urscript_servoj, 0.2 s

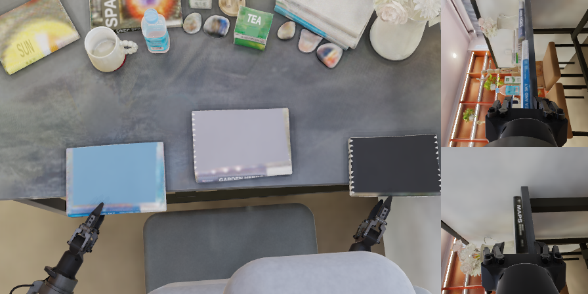R joints -106 80 19 85 133 30 -62, 230 -364 22, 83 -55 -4, -3 3 -100, 66. L joints 93 -47 -8 -66 72 -12 -68, 261 308 14, 85 -53 -1, -1 1 -100, 45. Camera 117 36 1325, 20 -1 -98, -7 -100 0
servoj([-1.8501, 1.4043, 0.3282, 1.4771, 2.3240, 0.5274, -1.0869]) # right
rq_move(66) # right
servoj([1.6215, -0.8117, -0.1475, -1.1577, 1.2594, -0.2025, -1.1910]) # left
rq_move(127) # left

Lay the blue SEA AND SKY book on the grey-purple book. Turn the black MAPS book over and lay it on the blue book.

servoj([-1.7775, 1.4066, 0.3242, 1.4150, 2.3245, 0.5279, -1.1062]) # right
rq_move(102) # right
servoj([1.5805, -0.8218, -0.1404, -1.1298, 1.2643, -0.2195, -1.1929]) # left
rq_move(255) # left
